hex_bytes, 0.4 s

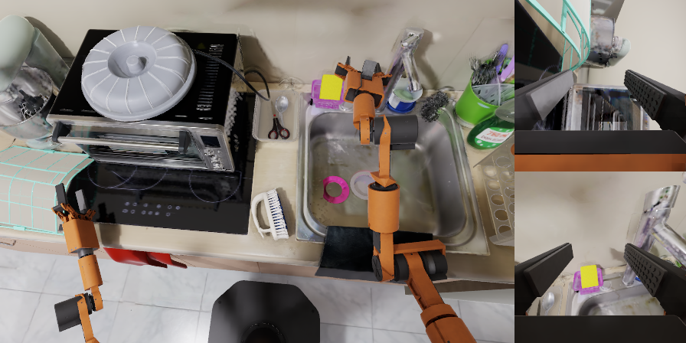R 262 622 595, 22 38 90, 96 7 -26, 70. L -571 773 301, -40 -10 91, -7 -99 -14, 71. Camera 1037, -3 91 41, 100 4 0

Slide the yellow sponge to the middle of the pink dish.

410720AF28EF7318D8000800800800800800800000
